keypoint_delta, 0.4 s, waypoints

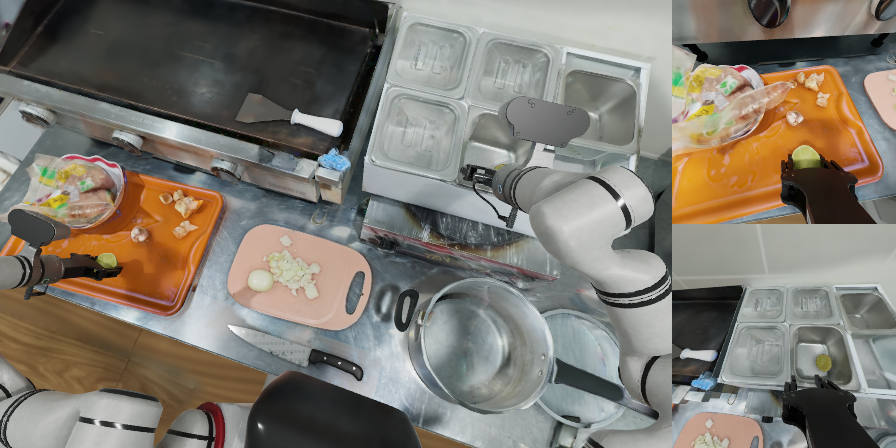R 257 574 317, 6 82 57, 98 5 -19, 39. L -533 828 216, 14 94 31, 90 0 -43, 49. Camera 901, 0 93 36, 100 0 0

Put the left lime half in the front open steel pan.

R493499498484499498494503501 L507483498506493507523494510
